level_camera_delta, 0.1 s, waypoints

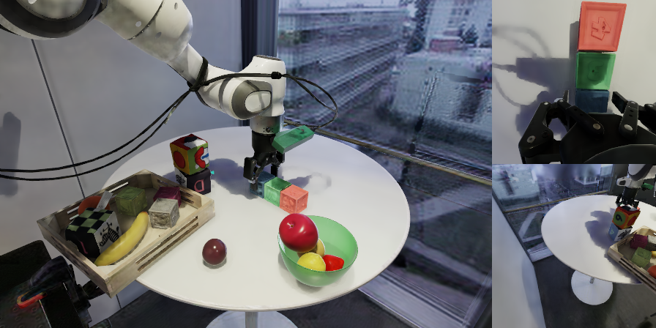R 50 449 707, 0 100 -1, -69 -1 -72, 85. Camera 483, 0 48 88, 100 0 0

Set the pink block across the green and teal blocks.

R500497499500500500499
